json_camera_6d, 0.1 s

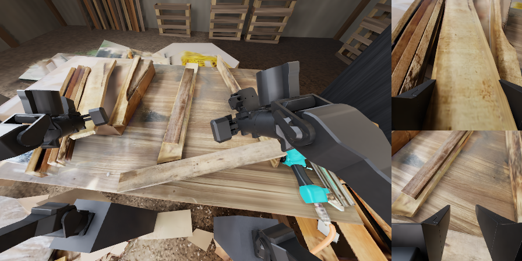R 116 -29 401, -25 -10 96, 93 -29 21, 35. L -436 -48 489, -28 -26 92, 94 -28 21, 69. Camera 536, 0 -59 -81
{"right": {"position": [0.116, -0.029, 0.401], "rotation": [-0.260, -0.950, -0.171, 0.933, -0.293, 0.210], "gripper": 0.035}, "left": {"position": [-0.436, -0.048, 0.489], "rotation": [-0.204, -0.923, -0.326, 0.937, -0.281, 0.207], "gripper": 0.069}}

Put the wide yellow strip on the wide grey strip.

{"right": {"position": [0.116, -0.029, 0.401], "rotation": [-0.259, -0.950, -0.171, 0.933, -0.293, 0.211], "gripper": 0.035}, "left": {"position": [-0.437, -0.052, 0.485], "rotation": [-0.207, -0.916, -0.343, 0.935, -0.288, 0.206], "gripper": 0.030}}
